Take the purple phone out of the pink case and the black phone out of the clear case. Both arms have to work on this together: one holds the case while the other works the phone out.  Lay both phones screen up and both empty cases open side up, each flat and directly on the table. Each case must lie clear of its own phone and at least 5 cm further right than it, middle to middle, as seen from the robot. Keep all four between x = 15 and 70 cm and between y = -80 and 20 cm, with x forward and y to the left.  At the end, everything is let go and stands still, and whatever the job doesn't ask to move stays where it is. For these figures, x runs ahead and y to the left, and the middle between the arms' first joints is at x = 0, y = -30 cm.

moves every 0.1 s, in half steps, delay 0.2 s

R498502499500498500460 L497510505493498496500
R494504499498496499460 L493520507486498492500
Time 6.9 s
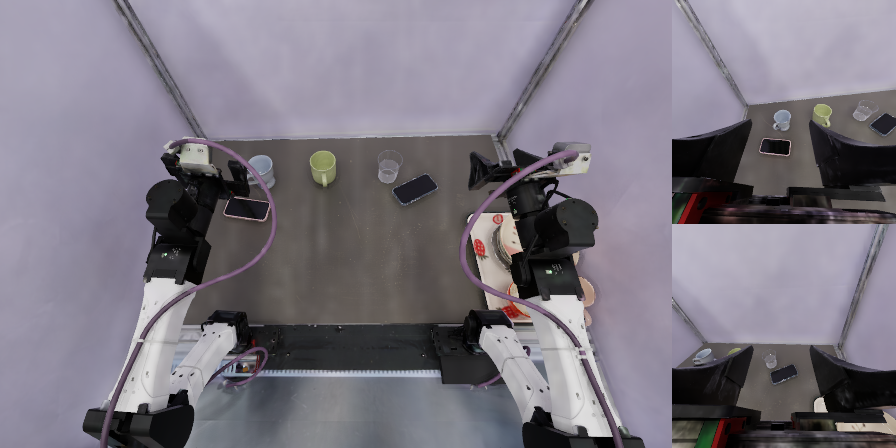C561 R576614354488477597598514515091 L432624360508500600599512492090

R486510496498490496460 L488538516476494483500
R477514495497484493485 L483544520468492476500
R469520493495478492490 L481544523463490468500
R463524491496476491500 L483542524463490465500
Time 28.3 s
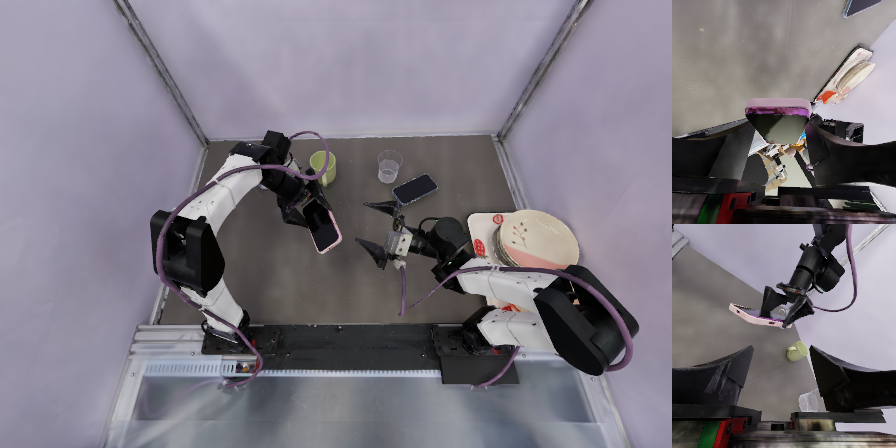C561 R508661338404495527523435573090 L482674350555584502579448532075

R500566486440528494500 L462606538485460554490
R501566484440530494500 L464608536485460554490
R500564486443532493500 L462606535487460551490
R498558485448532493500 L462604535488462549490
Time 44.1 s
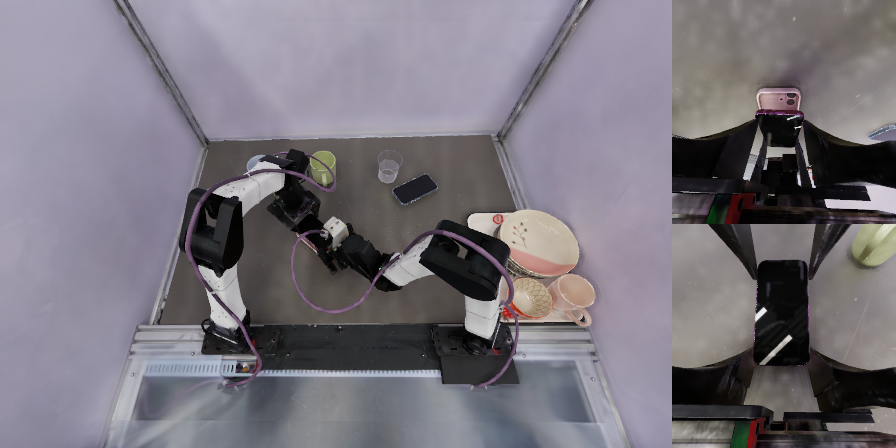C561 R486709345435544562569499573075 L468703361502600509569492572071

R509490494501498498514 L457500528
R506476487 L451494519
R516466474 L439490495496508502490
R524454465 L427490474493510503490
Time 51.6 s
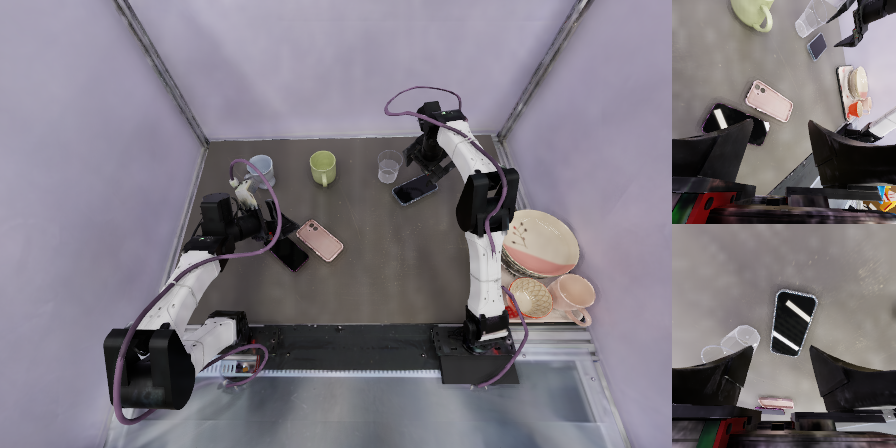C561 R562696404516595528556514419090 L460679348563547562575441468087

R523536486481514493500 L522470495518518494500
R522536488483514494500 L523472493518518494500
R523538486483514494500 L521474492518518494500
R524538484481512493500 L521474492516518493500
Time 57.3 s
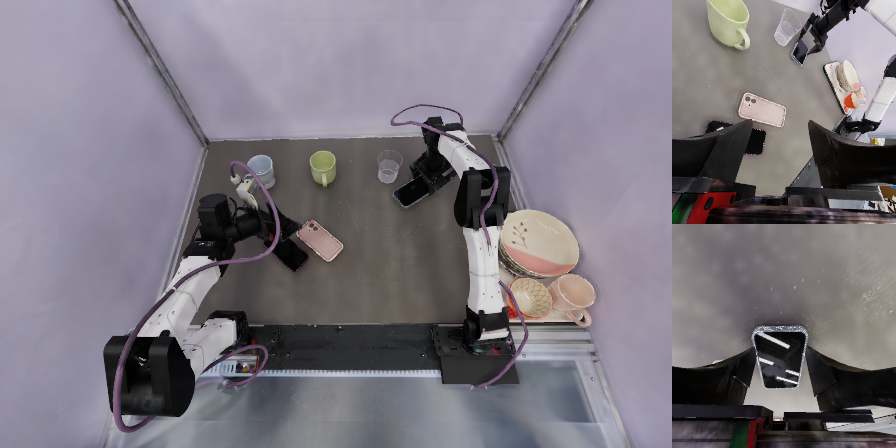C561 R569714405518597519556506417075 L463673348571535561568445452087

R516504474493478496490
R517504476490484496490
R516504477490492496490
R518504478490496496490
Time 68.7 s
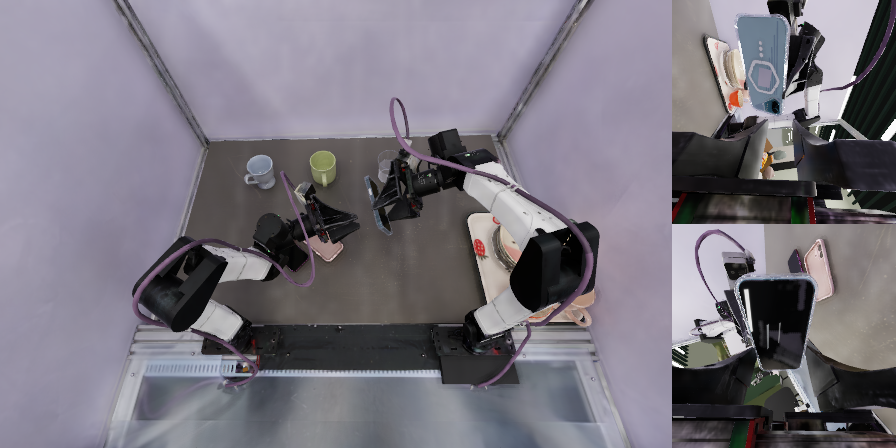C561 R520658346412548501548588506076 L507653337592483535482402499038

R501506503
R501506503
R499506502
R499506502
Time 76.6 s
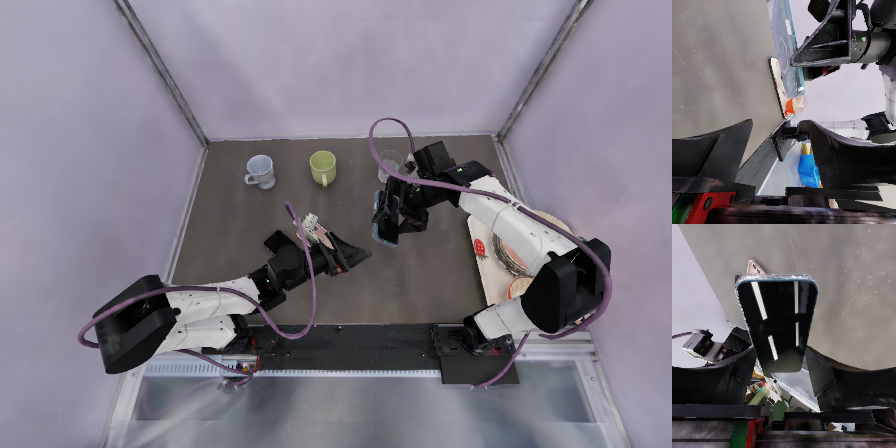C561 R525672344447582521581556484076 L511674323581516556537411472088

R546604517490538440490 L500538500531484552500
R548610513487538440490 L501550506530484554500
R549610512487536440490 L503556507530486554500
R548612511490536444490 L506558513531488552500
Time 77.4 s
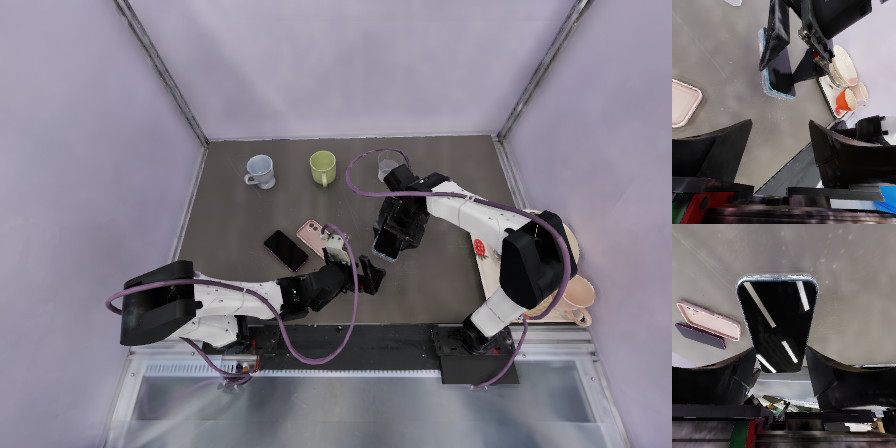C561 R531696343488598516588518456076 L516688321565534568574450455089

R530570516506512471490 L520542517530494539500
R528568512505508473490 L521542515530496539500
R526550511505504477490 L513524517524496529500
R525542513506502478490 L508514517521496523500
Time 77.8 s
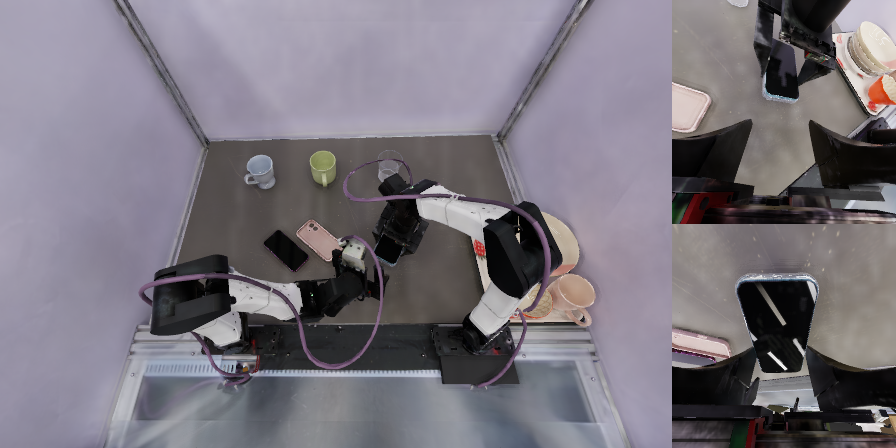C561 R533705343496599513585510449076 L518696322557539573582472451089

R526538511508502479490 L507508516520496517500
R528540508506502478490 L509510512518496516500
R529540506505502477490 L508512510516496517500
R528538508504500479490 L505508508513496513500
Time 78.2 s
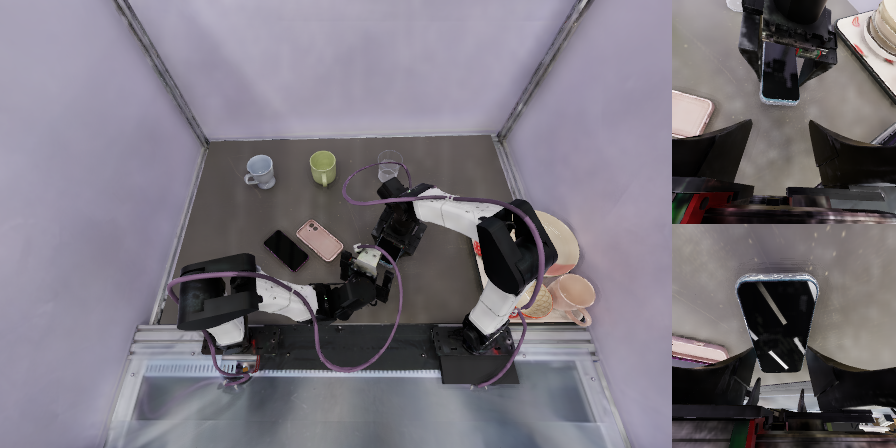C561 R533708343496599514585511448076 L521701324552539576585489448089

R528536508504500479490 L505504510511496509500
R529534506504500479490 L502508508510496511500
R529534506502500478490 L503510507510496511500
R530532505502500478490 L503508507509496508500
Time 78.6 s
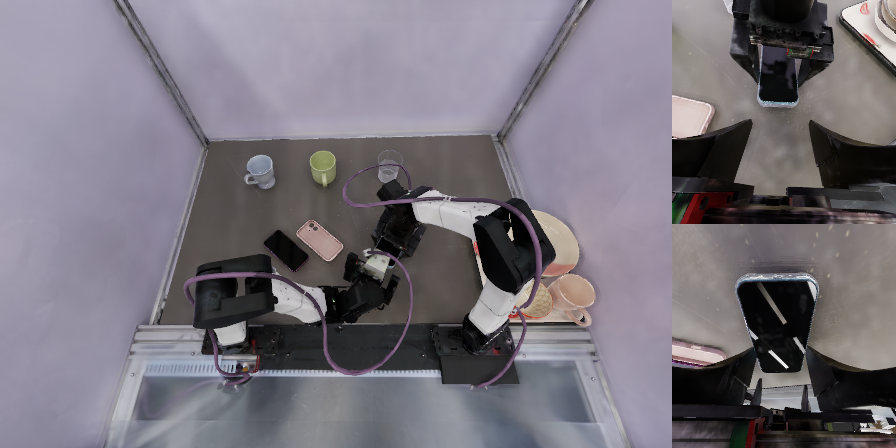C561 R532710344496599515585511448076 L522703324549539578585499448089

R530530505502500478490 L500502504507496504500
R530526505504500479490 L497498505504496500500
R530524505504500479490 L497494505
R531524503504500479490 L497492505
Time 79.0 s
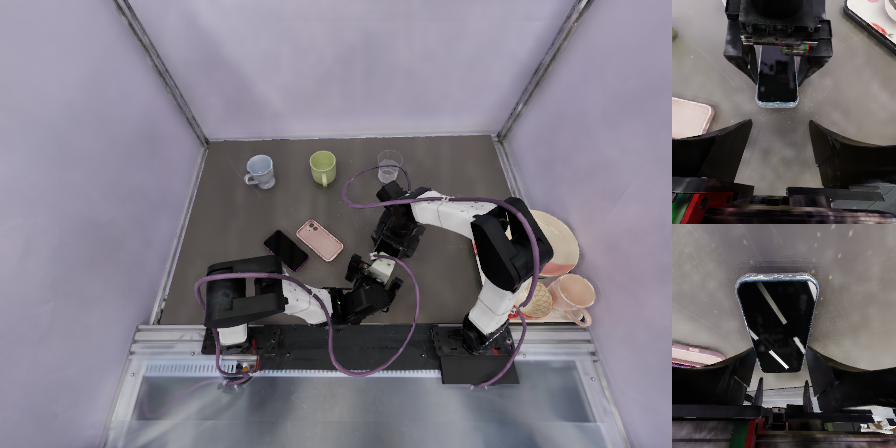C561 R532712344496599514585511448076 L523705324547539579585505448089

R528522503504500479490 L498494503
R524516503504500482490 L498494503
R523512505503500483490 L499496502
R523510505503502488490
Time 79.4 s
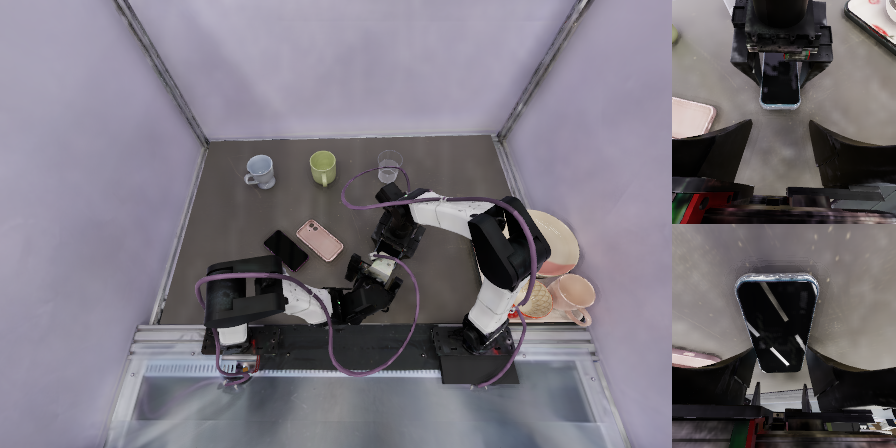C561 R533713344499599515585509449076 L523705325546538580585505448089

R520504505501502491490
R518504504501502491490
R517504503501502491490
R515504502501502491490
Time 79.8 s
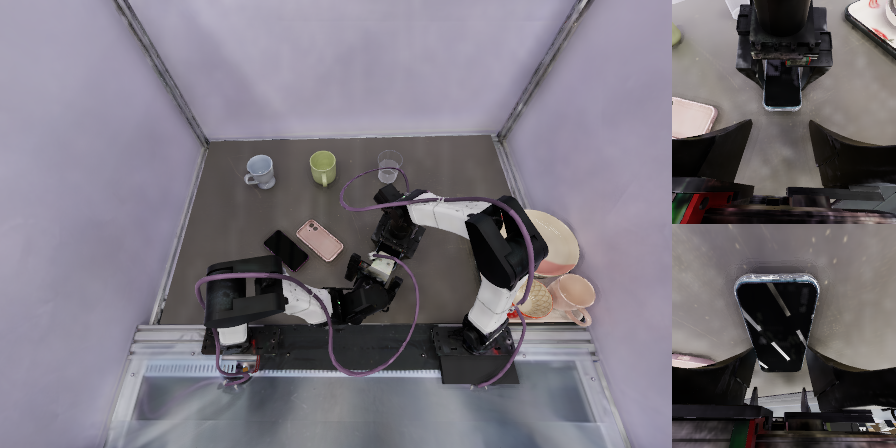C561 R534714344501599515586507449076 L523704325546537581586505449089

R508502503501502491490
R502498501501502491490
R503498502503502492515
R503496502503502492515
R503496502501502494513
R501496498
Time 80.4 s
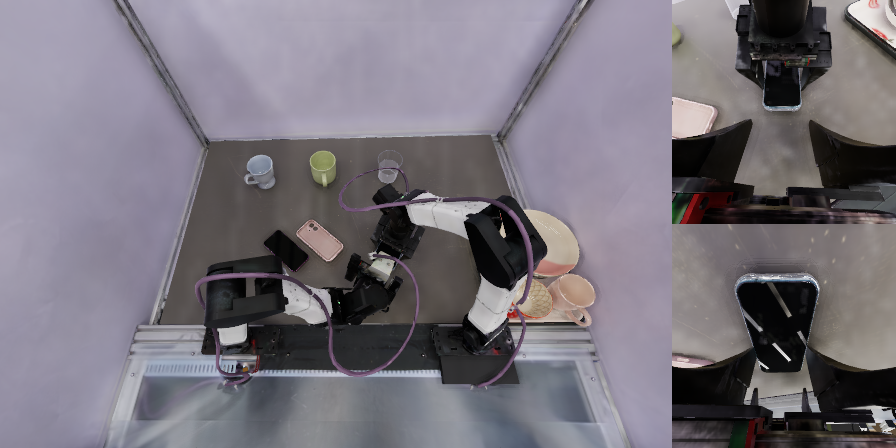C561 R534714344503599516586505449082 L523704325546537581586505449089

R499496497 L505508508500498500500
R498496499 L511514516500496500500
R500494504494498501500 L520522529500494500500
R499492506492498505500 L525526539500492500500
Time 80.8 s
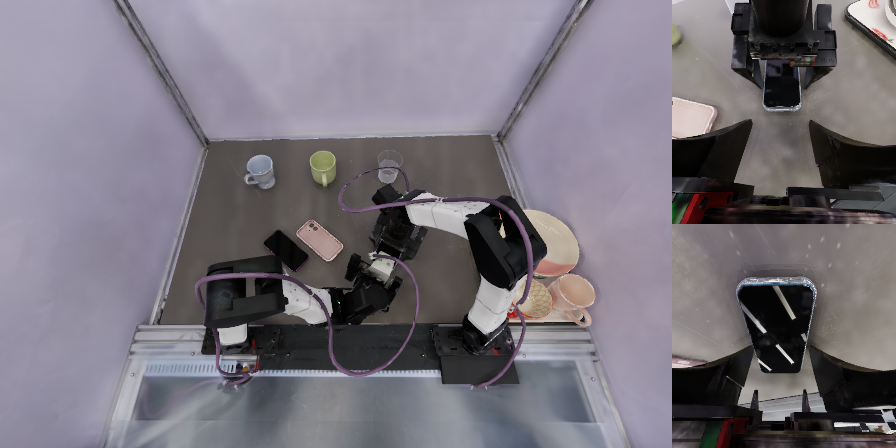C561 R534714344505598517585505448089 L523704325546537581586505449089

R499490509490498508500 L526522542500492500500
R500486512488496512500 L520514543500494500500
R500484514484496514500 L516510538
R496482514483494516500 L514508530
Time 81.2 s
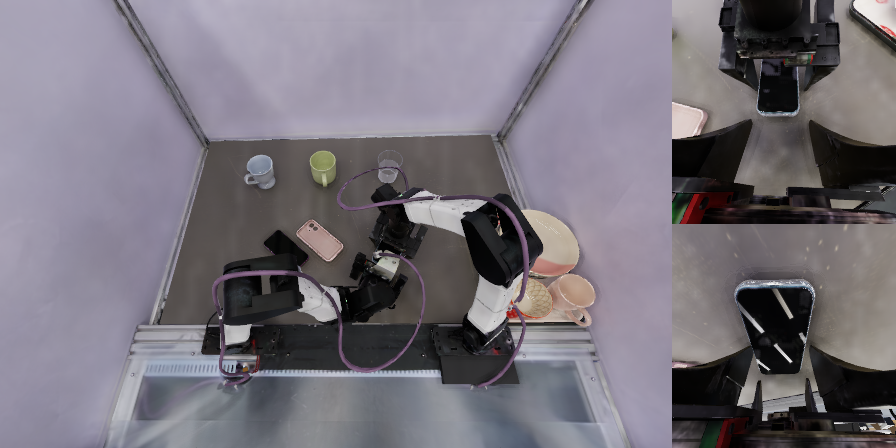C561 R535714345507599515585502448089 L526708328544538582587506451089

R495484509483494516500 L514510527
R492486502486492515500 L513510520
R493486500486494515500 L515510521
R493484503485494517500 L514512523
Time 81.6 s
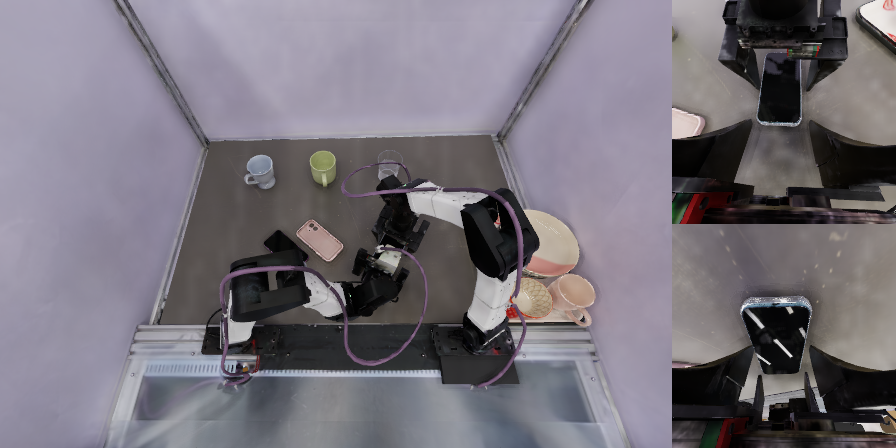C561 R537713348504599509585501447089 L527709332542537583588505453089

R491484506487494518500 L514512523
R492486505491494515500 L512510519
R491486499493496512500 L509508512
R489488495495496511500 L508506510
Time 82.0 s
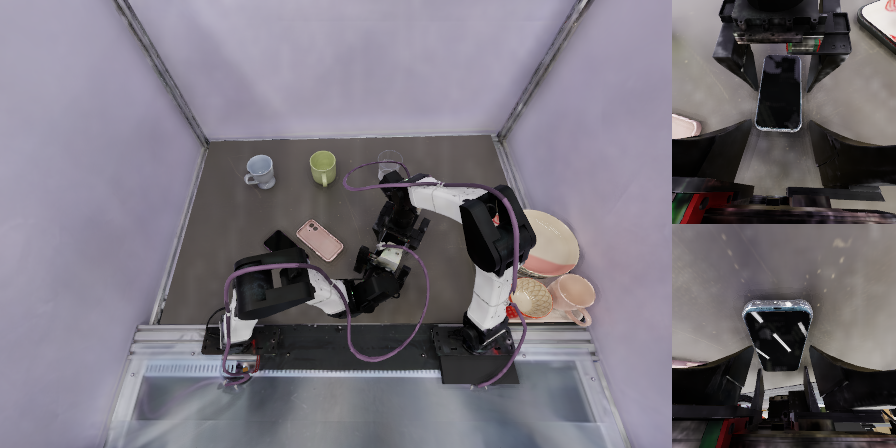C561 R537713349501600504586501449089 L529709334542537583588505454089

R488488497495496511500 L506506509
R487488499498496511500 L506506509
R488490500497498508500 L505506508
R492492502499498506500 L504504505
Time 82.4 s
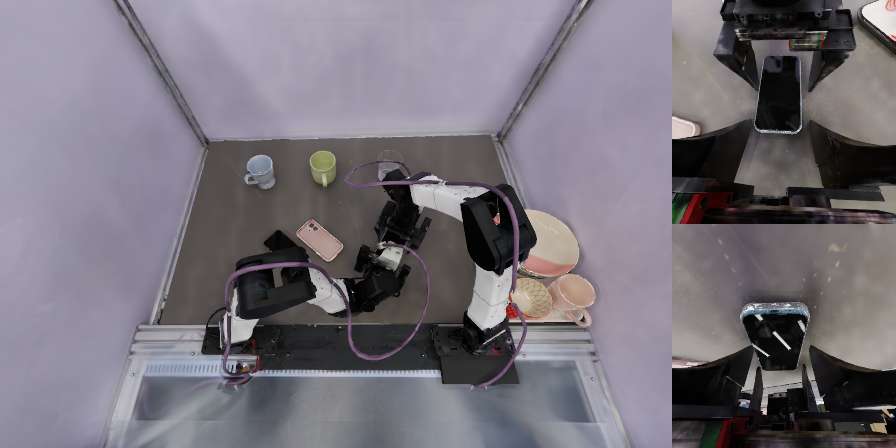C561 R537713349500600502586501449089 L529710335542537583588505453089

R496494502
hold
hold
hold
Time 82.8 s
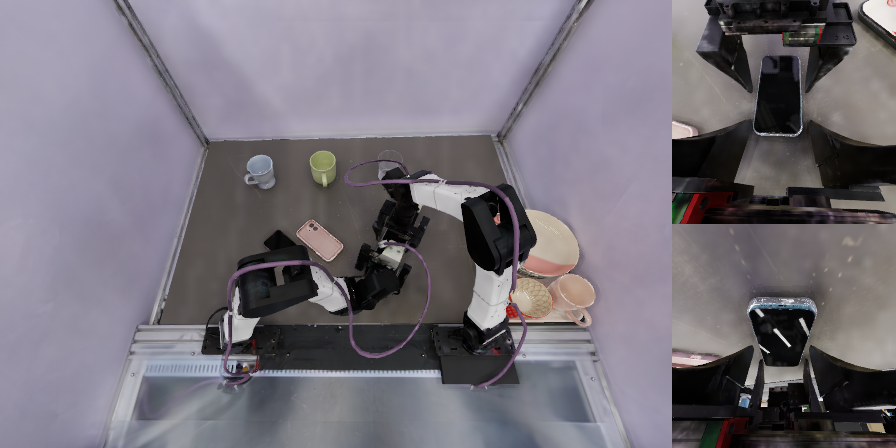C561 R536711349497600501587504451089 L530710335543538582587505452089

hold
L496502502
L492504505
L492504505
L492506502
R500500500500502500468 L491508499499502502476
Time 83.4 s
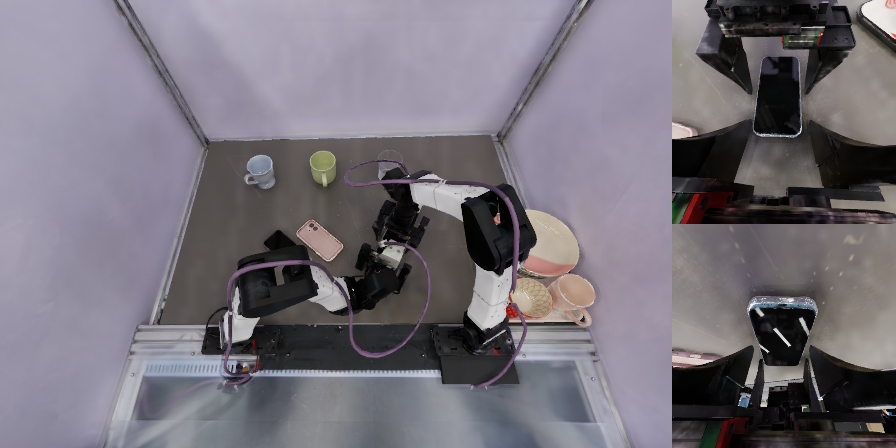C561 R536711349496600501587504451089 L530710336543537582587505452089

R500500500500502500468 L492510497499502502476
R500500500500502500476 L490510496499502502482
R496500502502502501487 L491510495499502502492
R498500503502502501487 L494510494497502501492
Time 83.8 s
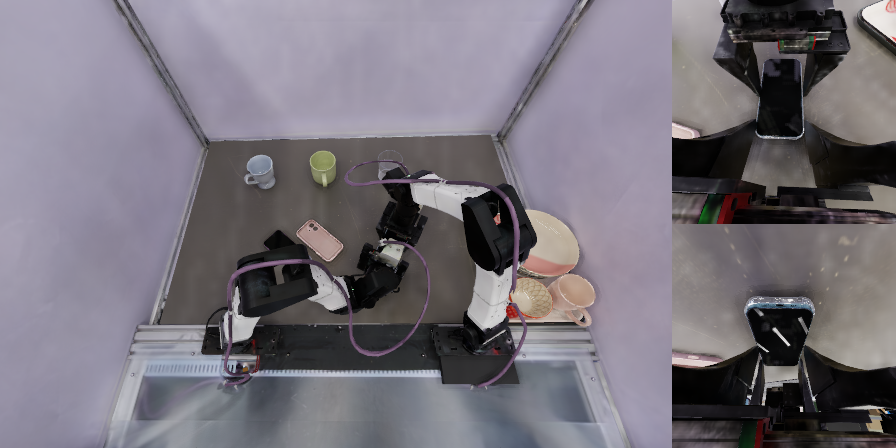C561 R536711348497600501587503451072 L530710337543536583588505452075

R498500503502502501487 L494510494498502503492
L494510494
L493510496
L493510496
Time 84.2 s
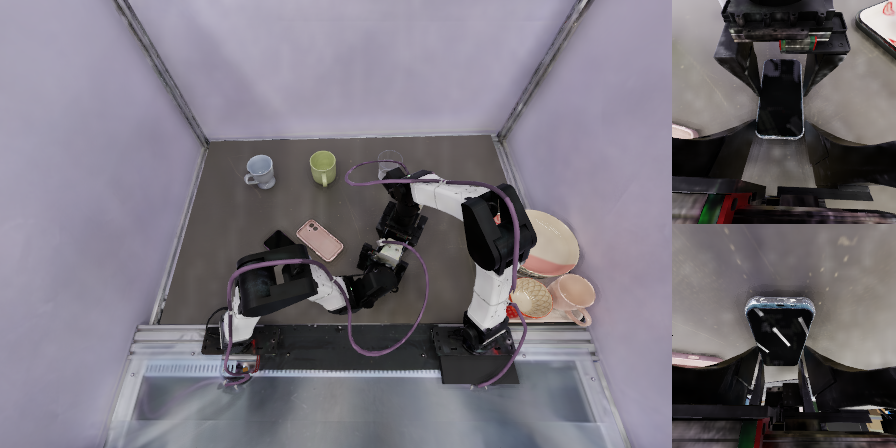C561 R536711348497600501587503451072 L530709337544536582588504452075

L493510496
L493510496
L492510497
L491510499
L491510499
L492510497
L492510497
L492508497
L492510497
R498496499 L492514497
R498492499 L492516497
R498484499 L492516497
R499476497 L492516497
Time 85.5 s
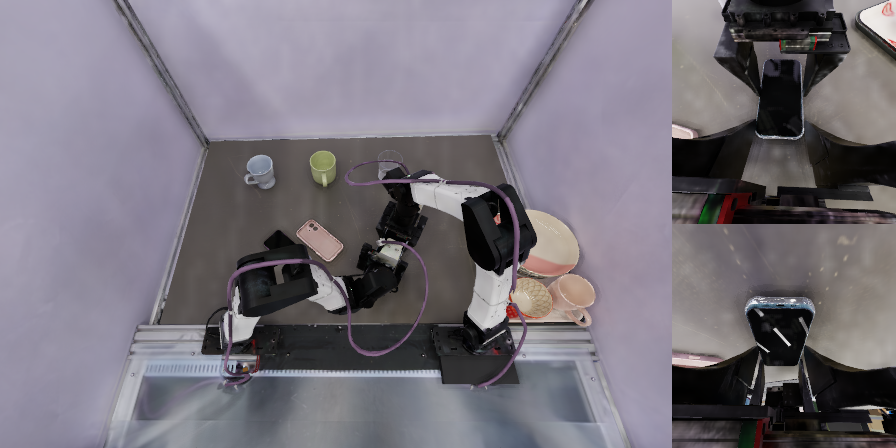C561 R536711348497600501587503450072 L530710337544536582587503452075

R499468497 L492516497
R497460501 L492516497
R497456501 L492518497
R497452501 L494518499
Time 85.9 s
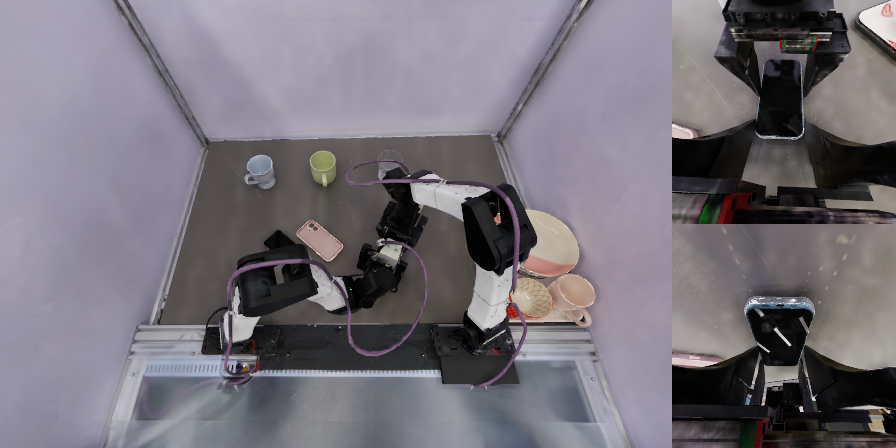C561 R536711348498600500586502450072 L530709337544535582587503452075

R497456501 L494518499
R496458500 L494516499
R496458500 L494516499
R496458500 L494516499
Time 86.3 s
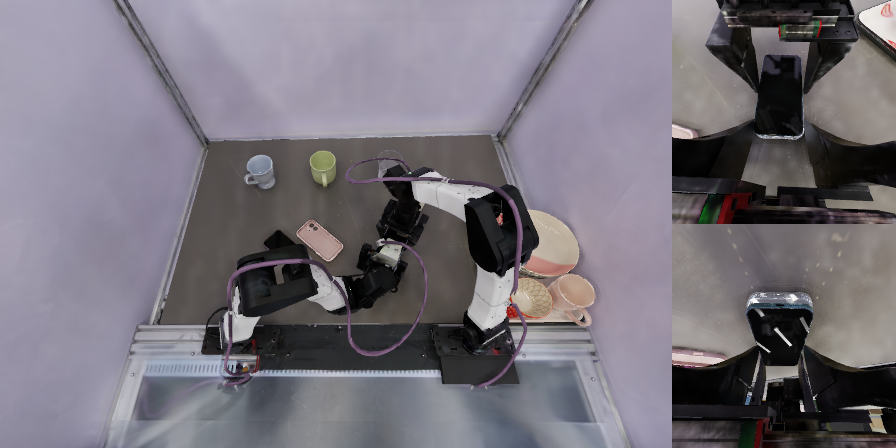C561 R536709348498600500586502449072 L530709337544535582587503452075

R496460500 L495514497
R494464501 L495514497
R494470501 L495514497
R494472501 L496514500
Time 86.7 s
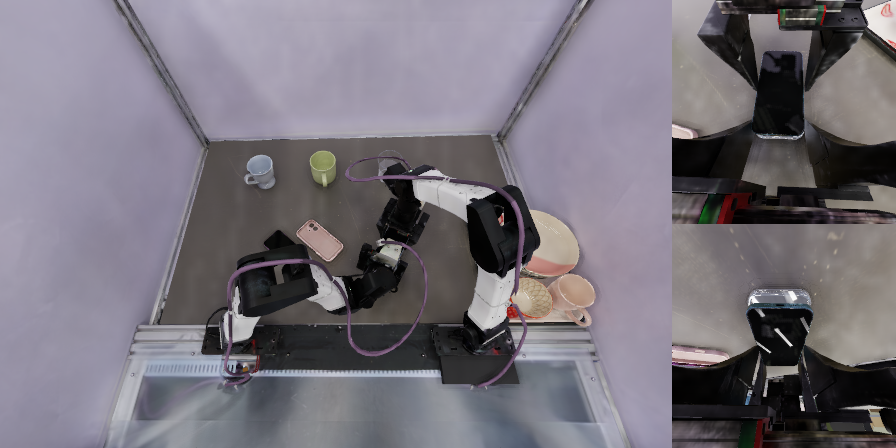C561 R537707348498600500586502449072 L530709337544535582587503452075

R494472501 L496514500
R494472501 L494514499
R494476501 L494514499
R494482501 L494514499
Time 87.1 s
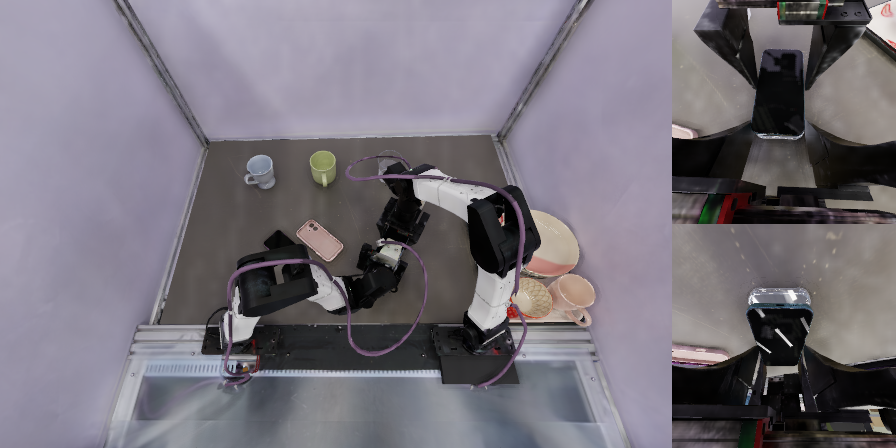C561 R537706348498600500586502449072 L530709337544535582587503452075

R496492500 L496514500
R496498500 L494514499
R496502500 L495514497
R496502500 L495514497
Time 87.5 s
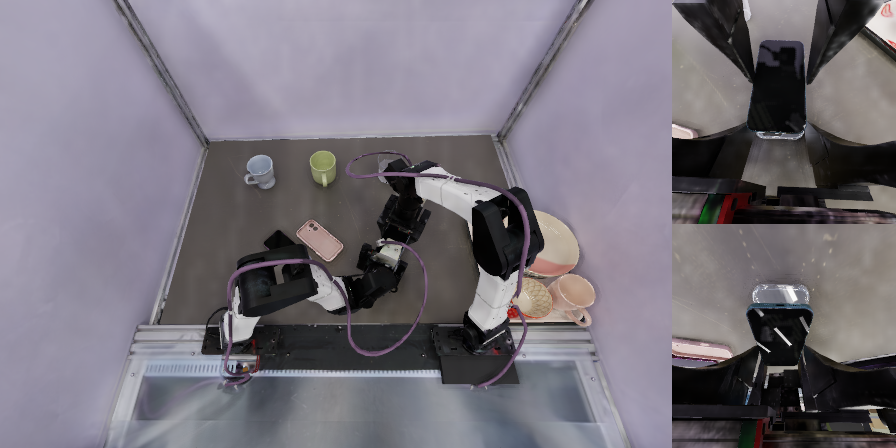C561 R537703349498600501586503449072 L530709337544535582587503452075

R496502500 L497514498
R496502500 L496514500
R496502500 L496514500
R496502500 L496514500
L496514500
L494514499
L495514497
L495514497
L496514500
L496514500
L496514500
L497514498
R502502504 L496510500
R505502508 L496506500
R511502521 L496504500498500503516
R518502532 L495504497498500503516
R516506543 L492500490500500504514
R523516547496502495490 L500480486
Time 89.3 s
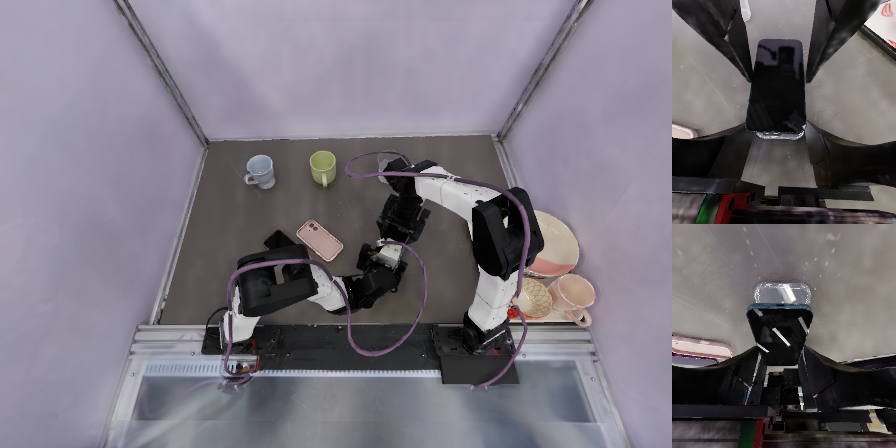C561 R535702349496600502587504451072 L529711336544537582587504452082

R503522549493502493490 L491468473
R479524548493502493490 L483456459
R481522535494502491490 L486454461
R469522530492502490490 L490430463
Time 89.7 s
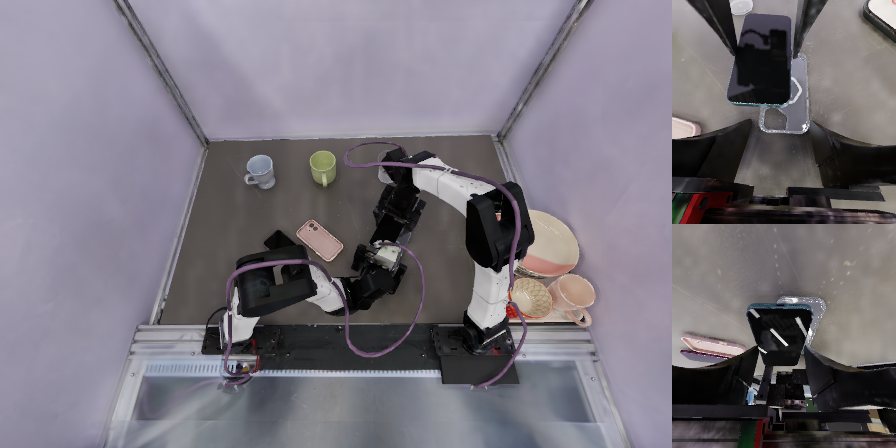C561 R532701358493600504587508451072 L526711335543538582588505452089

R463522526489504491490 L494406468505496491500
R465520530489506491490 L496396472506494487500
R469534528491506492490 L504382479507494481500
R481540516490506489490 L511380490509490475500
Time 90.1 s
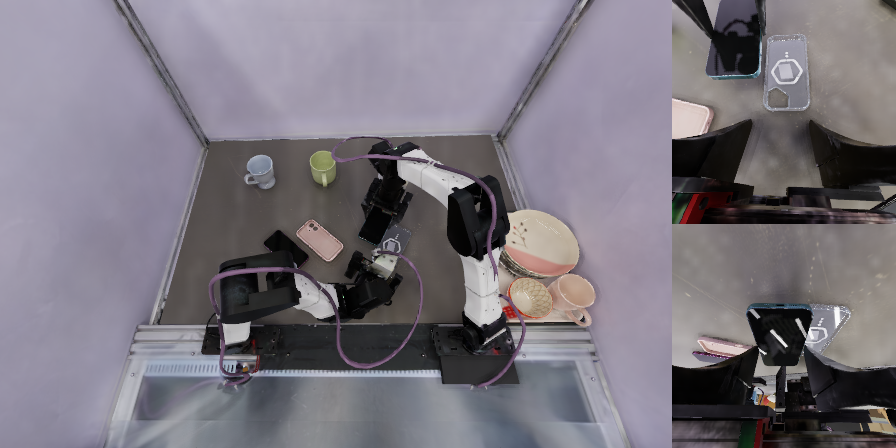C561 R523701364492600503588509453072 L521710327542544579585512449089

R493540512490508489490 L513392498509490475500
R501544510491506488490 L520406503510490473500
R510546506493506489490 L526414507511490471500
R515546507495506490490 L531418510510490469500
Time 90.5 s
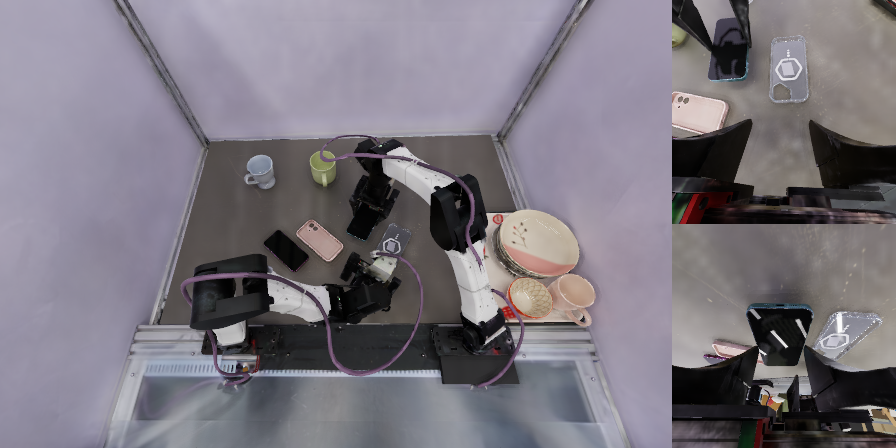C561 R516704368491600502588509453072 L518704323541546579584514448089

R518540504495506490490 L536416510511490467500
R517538506496506491490 L538414511509492466500
R517540506496506491490 L539414513509492466500
R519542507498506492490 L539418513509492466500
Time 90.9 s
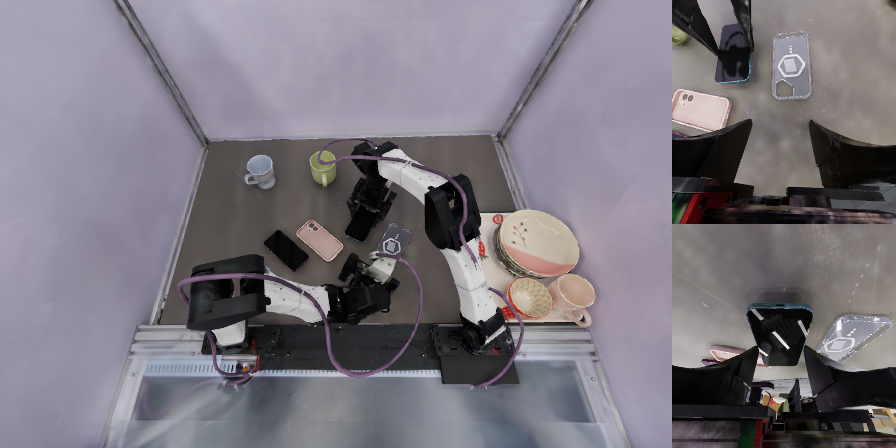C561 R515708368492600500588507452072 L517704323539547579584516448089

R519540507498506492490 L536432510509494470500
R519540507498506492490 L527458505505496480500
R522544502496506491490 L515484502504498490500
R523544500496504491490 L506498501
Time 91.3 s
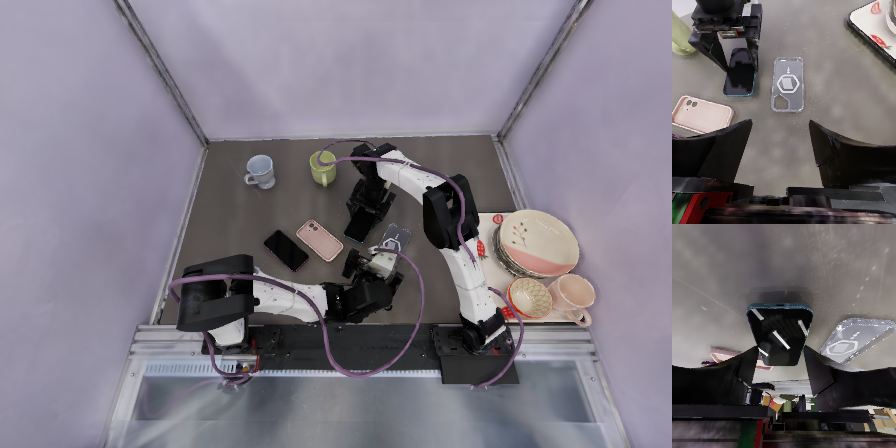C561 R514709369492600500587507452072 L521695324542539582587507452089

R524542499495504490490
R525538497495504490490 L501506498
R526538495495504490490 L498508499
R526536495495504490490 L498508499
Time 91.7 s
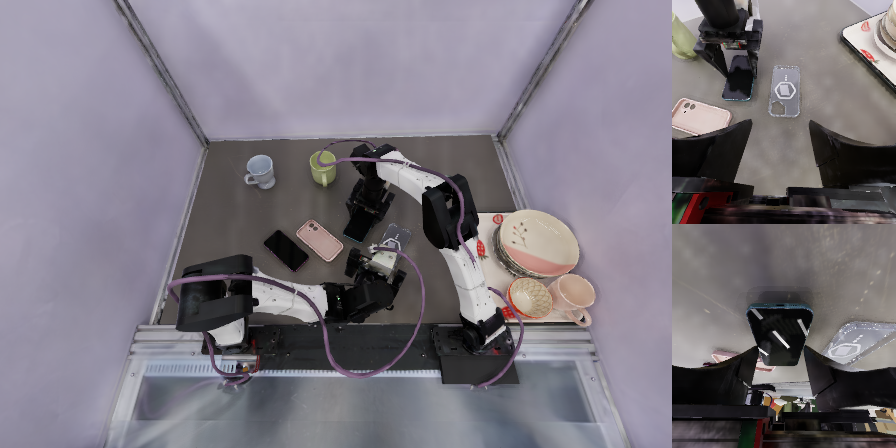C561 R514710369492600501587508452072 L522692325543536583588504453089

R526534495495504490490 L498508499
R525530497495504490490 L498508499
R522522502498504492490 L498508499
R518512504499504494490 L498508499
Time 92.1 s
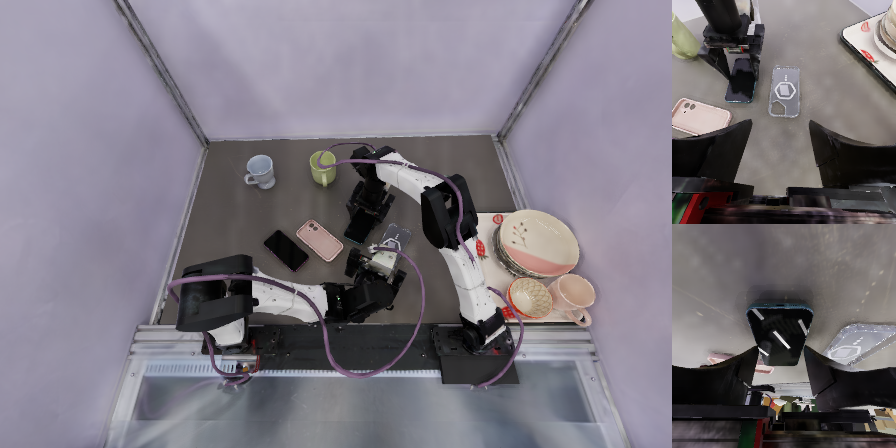C561 R514712369492600500587507452072 L522692325543536583588504453089

R514508504 L498508499
R512506503 L498508499
R511506502 L498508499
R511506502 L498508499
R511506502 L500508500
R511506502 L499506497
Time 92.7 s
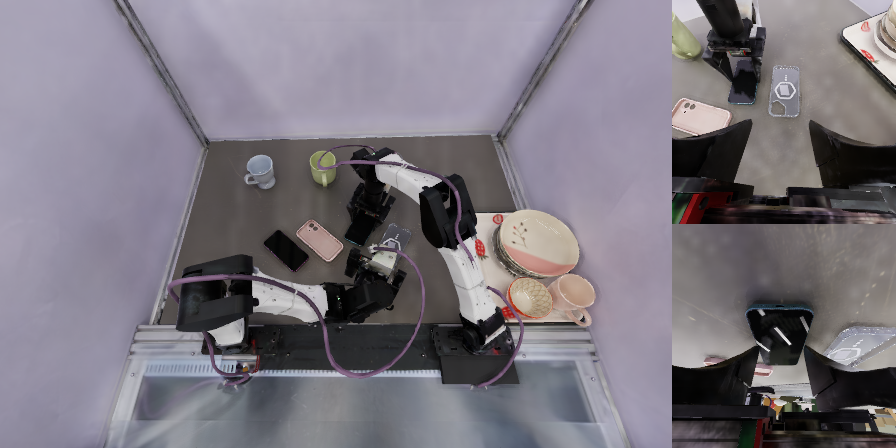C561 R515713368494600498587505451072 L522692325543536583588504453089

R511506502
R511506502
R509506501500500496518
R509506501500500496518
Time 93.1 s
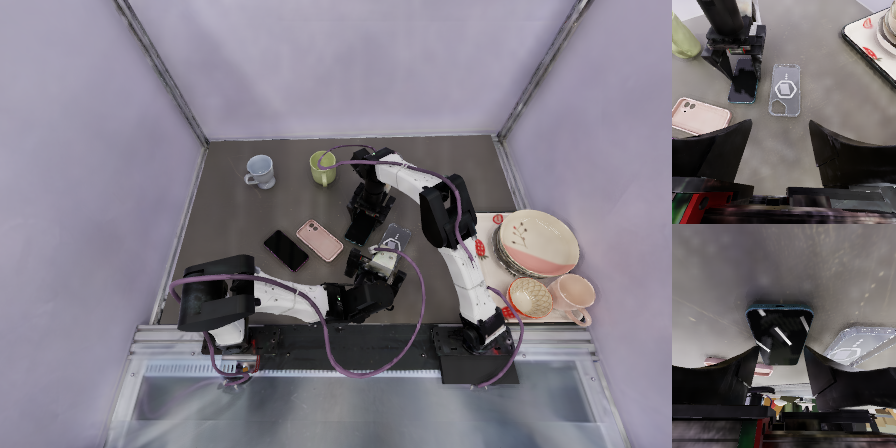C561 R515713368494600498587505451072 L522693325542537583588505453089

R509506501500500496515
hold
R496498500
R493496500
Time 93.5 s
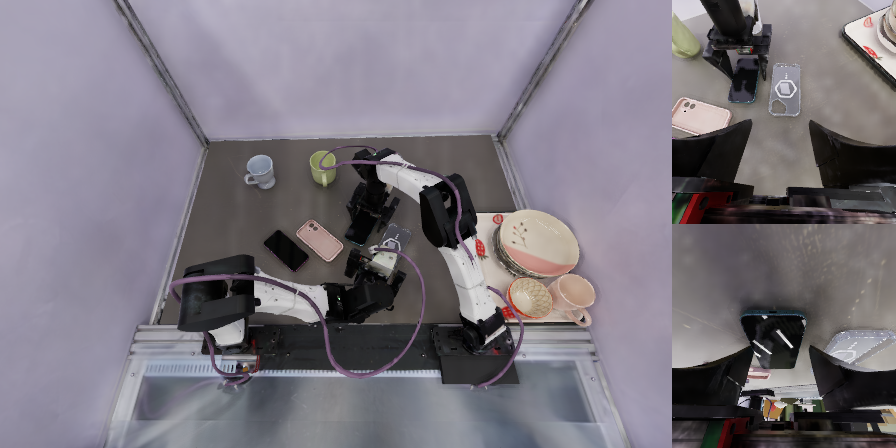C561 R517715369496600498587502450088 L522693325542537583588505453089

R493496500
R494496499
R493496500
R493480500
R494464499
R495436497
R498410496
R507380481
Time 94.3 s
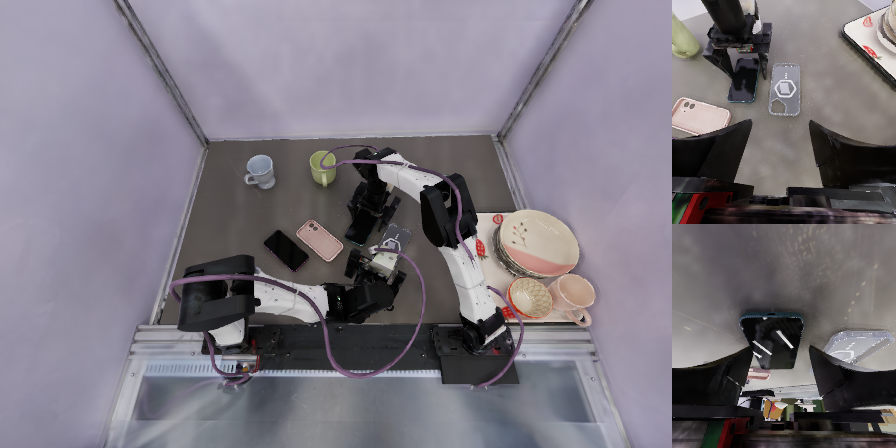C561 R517714369497600498586502450088 L522693324543537583588505452089

R518358464
R525360456
R522364460
R514398473504500505500
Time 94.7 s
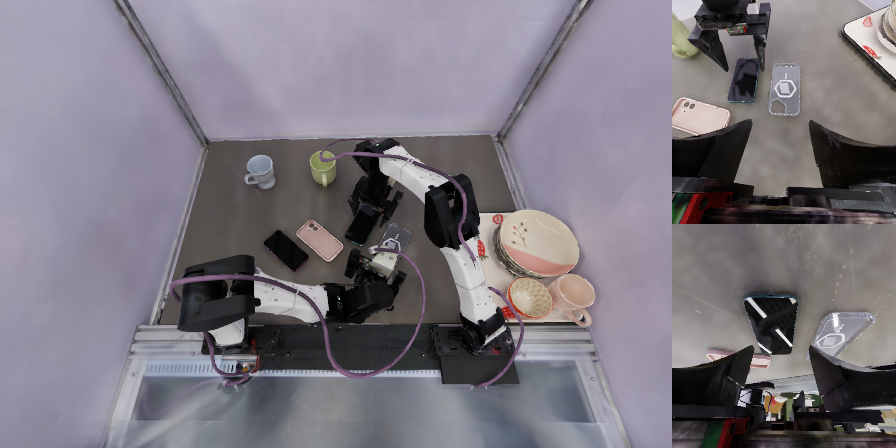C561 R519704367497600497586501450088 L522693324543537583588505452089

R509436482
R505460489
R503468492
R500468496
